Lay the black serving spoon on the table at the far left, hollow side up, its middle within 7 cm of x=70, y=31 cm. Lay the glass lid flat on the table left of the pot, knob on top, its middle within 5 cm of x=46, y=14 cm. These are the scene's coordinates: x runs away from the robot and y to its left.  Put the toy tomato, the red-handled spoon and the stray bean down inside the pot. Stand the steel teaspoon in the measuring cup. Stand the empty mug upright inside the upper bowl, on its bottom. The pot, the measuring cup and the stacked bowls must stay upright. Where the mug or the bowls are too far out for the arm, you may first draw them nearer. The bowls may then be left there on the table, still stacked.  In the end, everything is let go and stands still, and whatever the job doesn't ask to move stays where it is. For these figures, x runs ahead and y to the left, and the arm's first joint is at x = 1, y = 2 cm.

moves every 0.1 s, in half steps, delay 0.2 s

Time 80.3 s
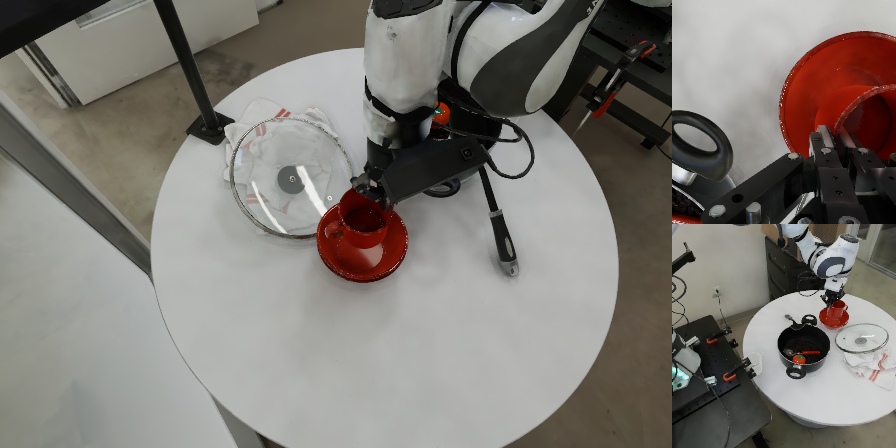C565 R521658333503599487410497457007e597529403

R506462483489494503493
R504462485489494503493
R504462486489494503493
R503466490491496502493
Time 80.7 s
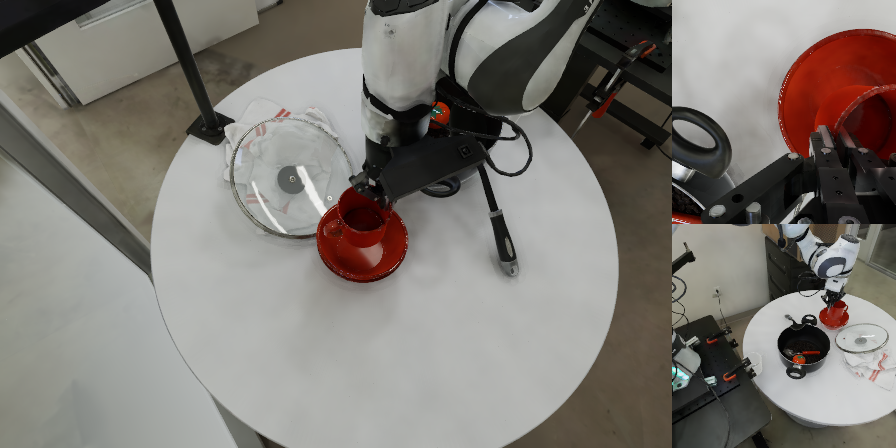C565 R521657332503599486410497456007e597528403

R505476495494498500493
R504488499
hold
R502506501
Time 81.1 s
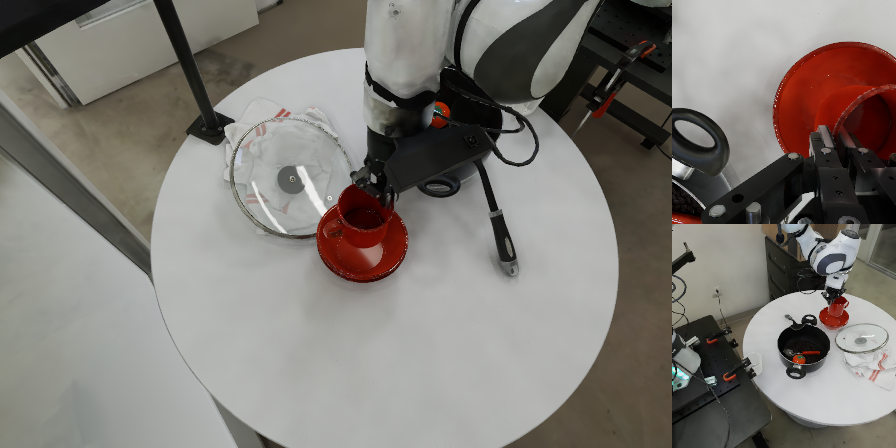C565 R521652331503598482411494455007e597526405

R499506498
R497504497
R495502497
R495502497
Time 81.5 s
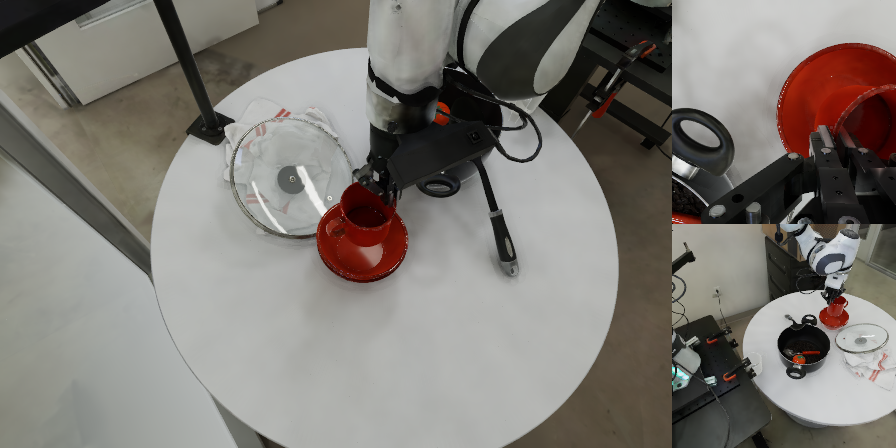C565 R522653331503598482411495455007e597525405

R495502497
R495502497
R495502497
R495502497
R497504497
R497504497
R499506498
R499506498
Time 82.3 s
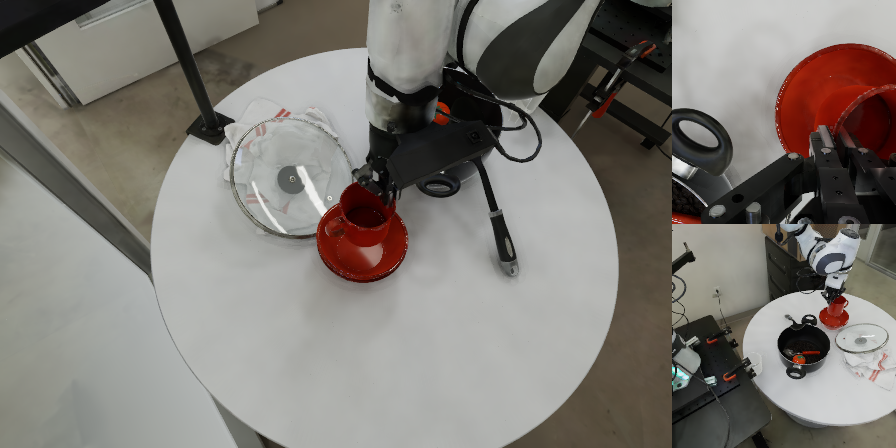C565 R522652331503598482411494455007e597525405

R500504500
hold
hold
R500518500
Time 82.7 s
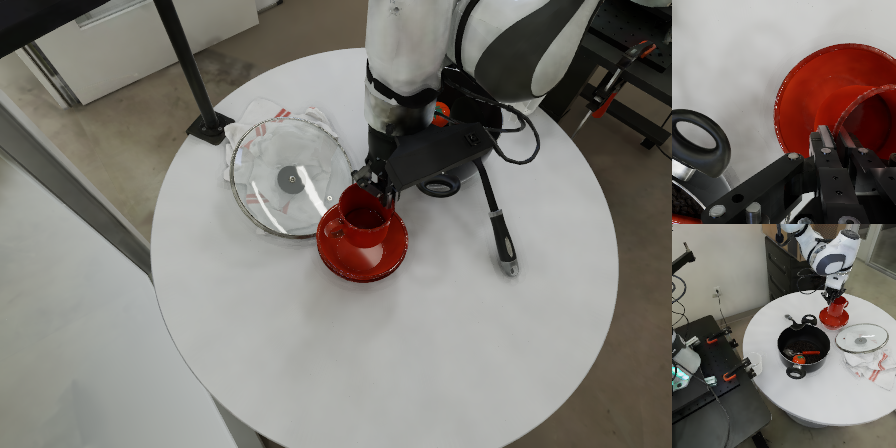C565 R522653331503598482411494455007e597526405

R500538500
R500560500
R499576498
R497578497
R495574495
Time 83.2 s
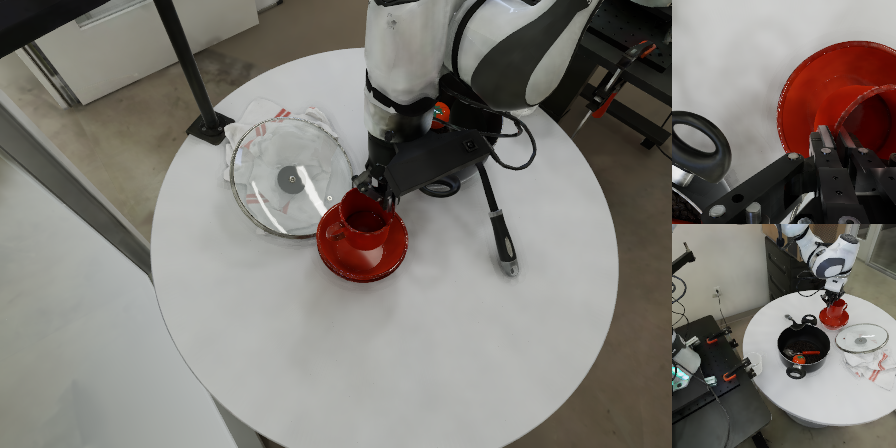C565 R522659331504598483411496455007e596530404

R494556492
R494540490
R494526490
R496518493
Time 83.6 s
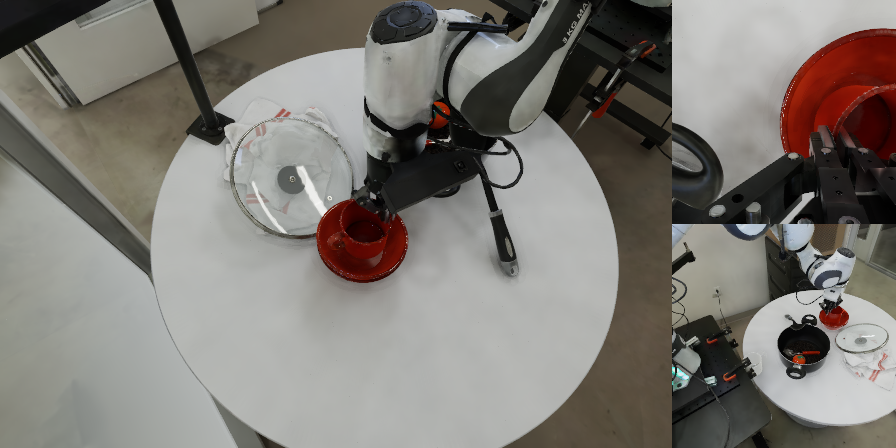C565 R522669332504598483410496456007e594536403

R496516493
R497516495
R497512495
R499508496
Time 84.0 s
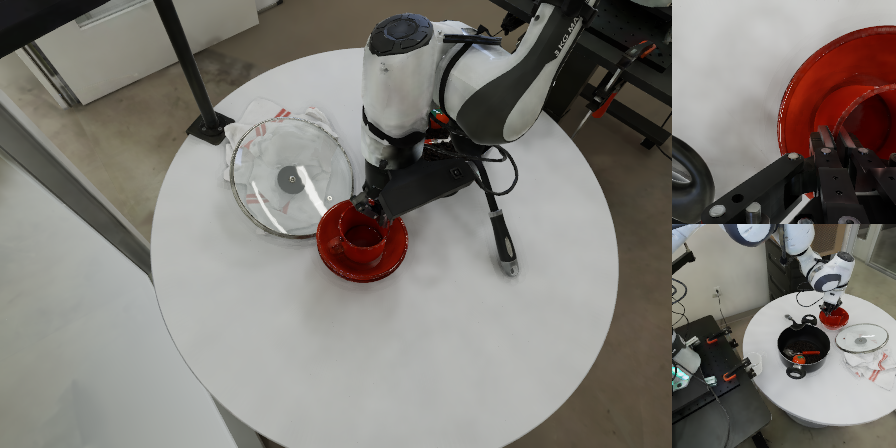C565 R522672331504598483410496456007e594539402

R501508496
R501508496
R501508496498498501521
R501508496499498502521
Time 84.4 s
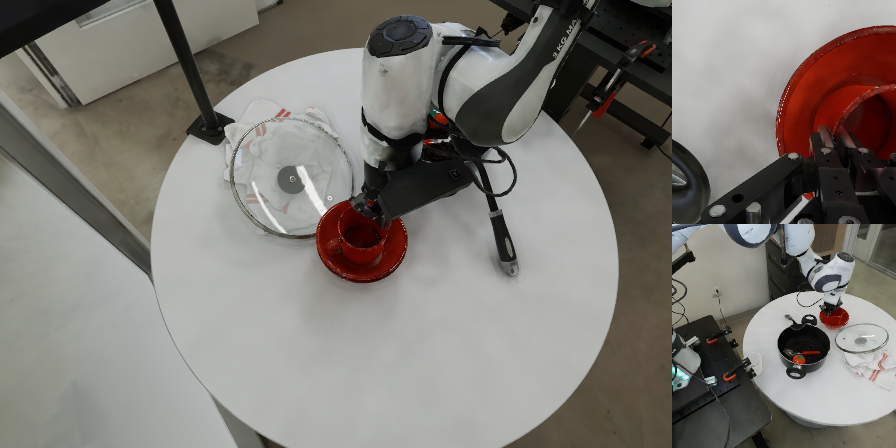C565 R521672331503598483410495456007e593539402

R502508499499498502520
R501504498499498502510
hold
hold
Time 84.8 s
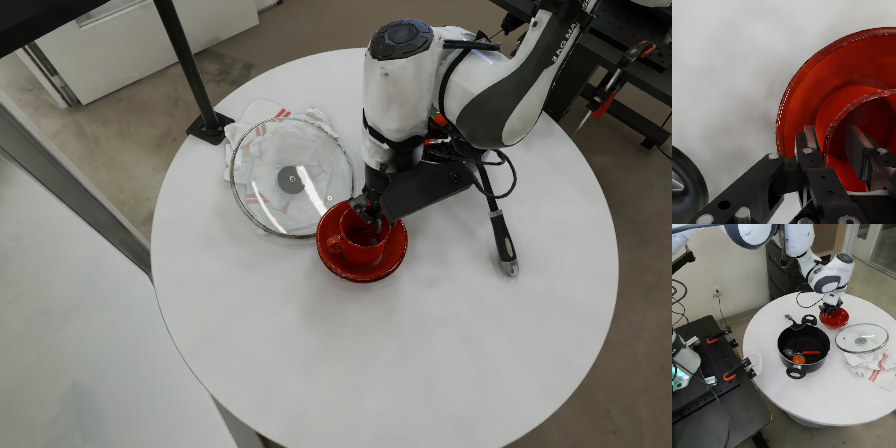C565 R522673330503598482411494455028e593540402

R499496502
hold
hold
hold
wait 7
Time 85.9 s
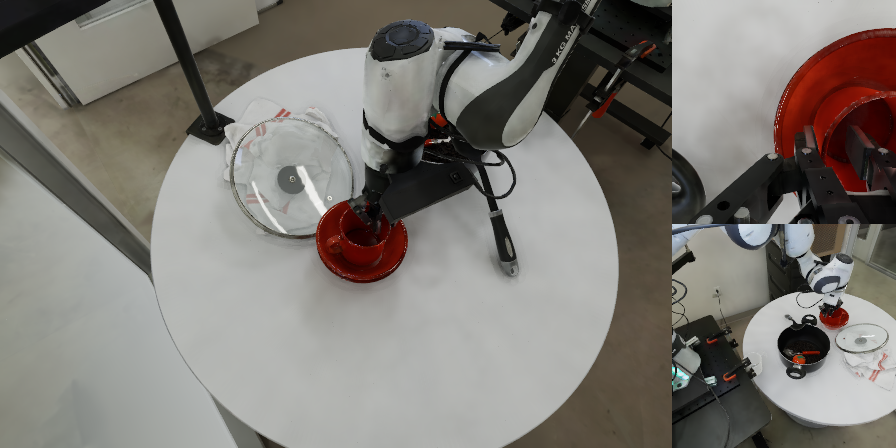C565 R521673330502598482411494455028e593540402

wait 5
R503500503
R503500503
R503500503
hold
hold
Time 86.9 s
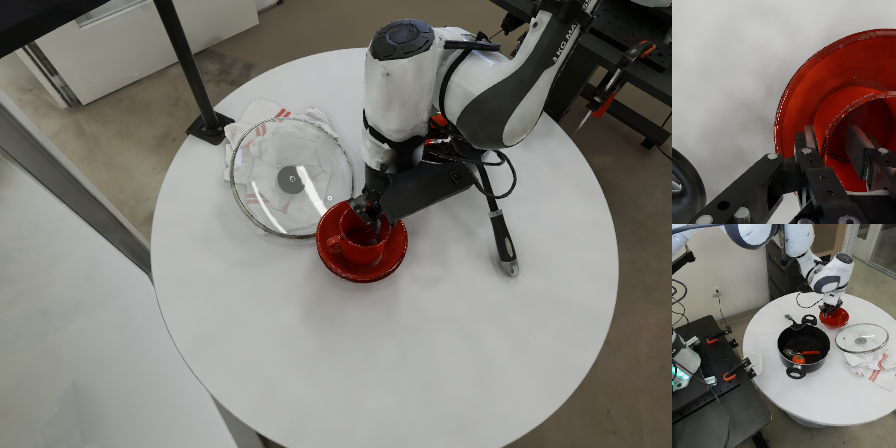C565 R522673330503598482411494455028e593540402

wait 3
R498478501
R499456504
R506422508
R515396512502502499500
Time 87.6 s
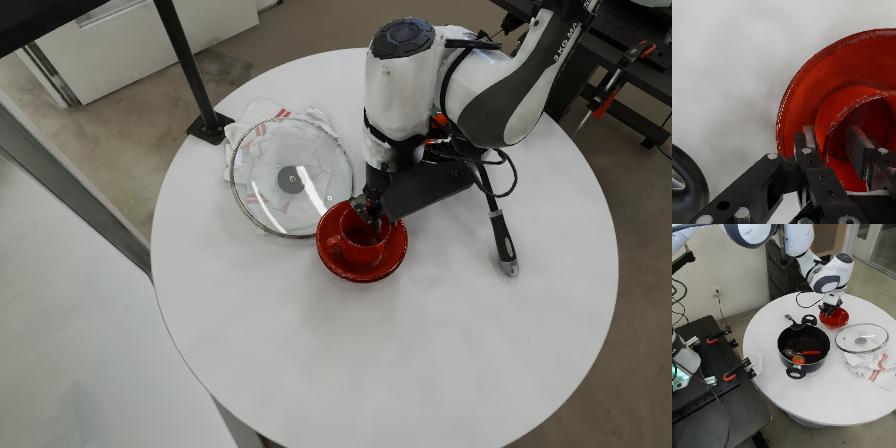C565 R521671330502598482411494455028e594537402

R557398513511504499500
R598410513516506500500
R640434512522508502508
R667452509526510503508
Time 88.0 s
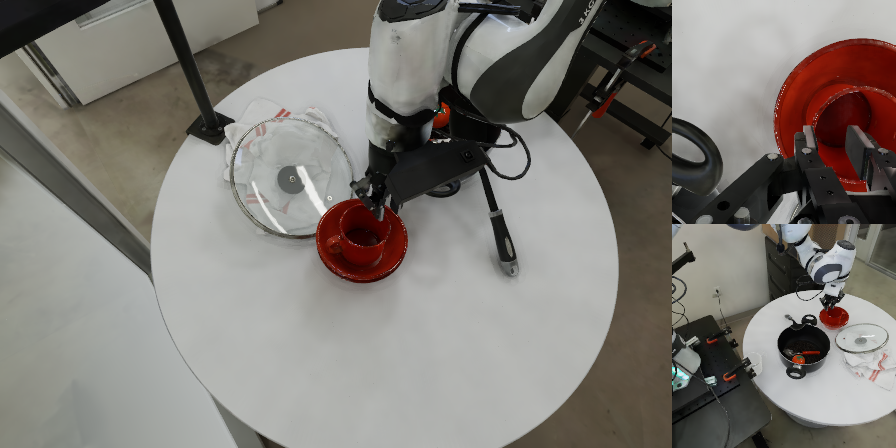C565 R524658331501599483411493455028e599527402

R677478511528512505513
R674496513527512507508
R660526513525512509509
R642548510525512509500
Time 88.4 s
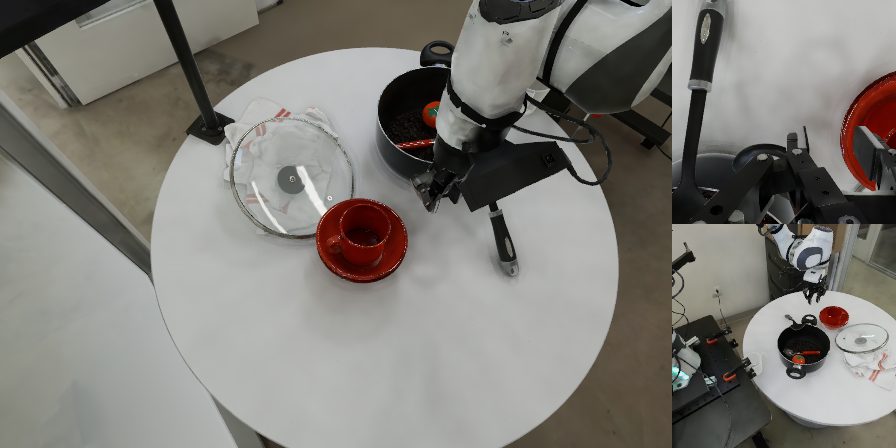C565 R550653331500600497410499457044e612515398

R610560508520510509500
R582564503516508508500
R550556497511508507500
R527550493507506506500
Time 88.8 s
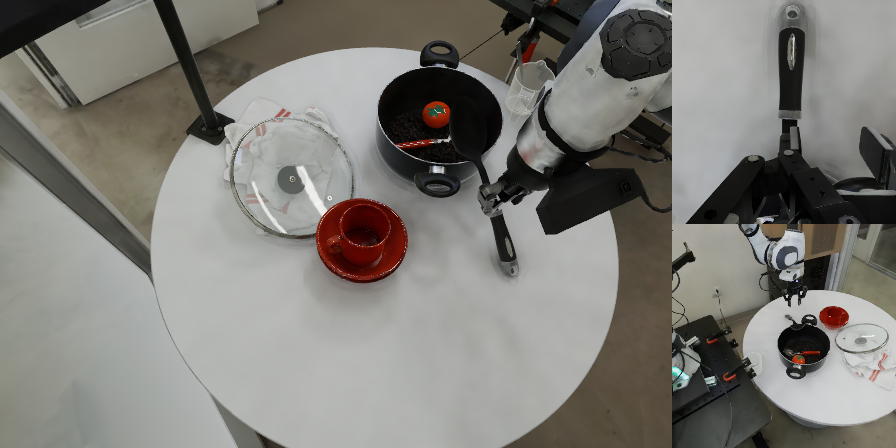C565 R571660333498599510408502461047e623512392

R505536489503504505500
R493524486501504504500
R490516483
R489512480
